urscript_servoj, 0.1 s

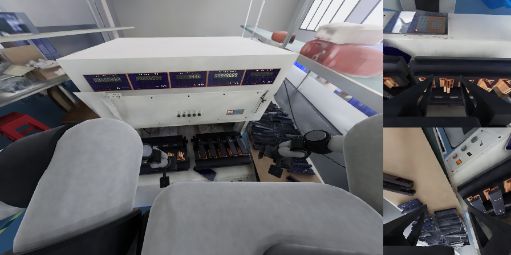R joints -35 93 -63 -120 -54 -20 -42, 338 -351 179, 11 -9 -99, 52 86 -2, 88. L joints -19 76 -58 -129 -79 -23 -52, 331 194 116, 19 1 -98, -10 99 -1, 55. Torso joints 680. Base. Camera 65 60 715, 70 0 -72, 1 -100 0
servoj([-0.6068, 1.6165, -1.0989, -2.0915, -0.9511, -0.3552, -0.7398]) # right
rq_move(5) # right
servoj([-0.3280, 1.3228, -1.0108, -2.2602, -1.3797, -0.3936, -0.9076]) # left
rq_move(98) # left
set_torso([0.680])
set_base([0.000, 0.000, 0.0000])

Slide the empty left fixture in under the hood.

rq_move(0) # right
servoj([-0.2807, 1.3716, -1.0137, -2.2152, -1.4437, -0.3840, -0.8179]) # left
rq_move(97) # left
set_base([0.000, 0.000, 0.0006])
